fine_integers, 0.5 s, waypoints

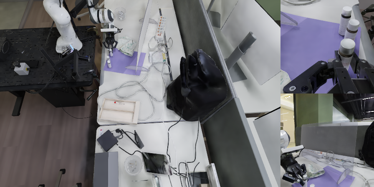R 321 -76 59, 0 -85 -52, -100 0 0, 23. Camera 507 -1047 1150, 3 45 -89, 100 -7 0
32052,-7630,5915,16018,-15998,8974,2266

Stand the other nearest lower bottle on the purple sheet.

31832,-7492,6149,16190,-15977,8912,0
